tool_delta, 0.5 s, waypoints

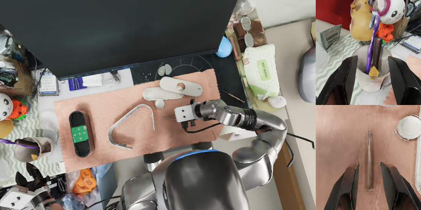R 88 713 15, -58 80 -13, -21 1 98, 26. L -411 576 -157, -68 30 66, 69 -2 72, 36. Camera 750, 0 100 8, 100 0 0

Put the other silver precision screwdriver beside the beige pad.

R483501522500499498501 L500500500500500500501
